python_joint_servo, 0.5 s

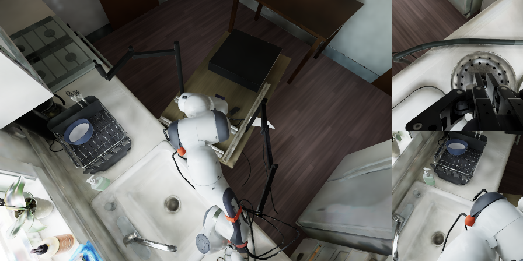R joints 20 32 23 -113 37 138 64, 395 483 40, -35 47 -81, 80 59 0, 11. Camera 429 238 1131, -33 -21 -92, -54 84 0
arm.servo_j([0.341, 0.559, 0.393, -1.970, 0.649, 2.411, 1.120])
arm.gripper.move(0.011)

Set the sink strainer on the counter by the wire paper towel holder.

arm.servo_j([0.346, 0.588, 0.402, -1.963, 0.664, 2.443, 1.118])
arm.gripper.move(0.000)
